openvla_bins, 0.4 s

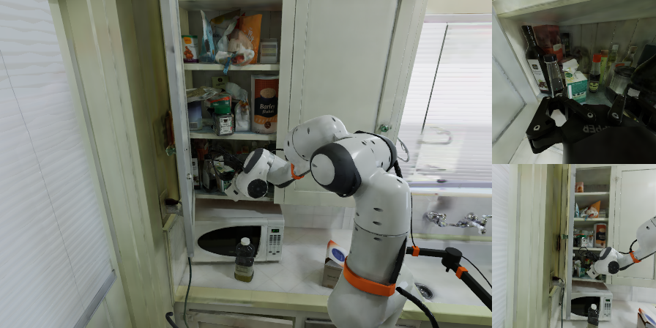R -55 40 1222, -28 -12 95, 96 -5 28, 87. Camera 978, 0 -93 -37

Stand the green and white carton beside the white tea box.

130 135 125 109 112 110 255
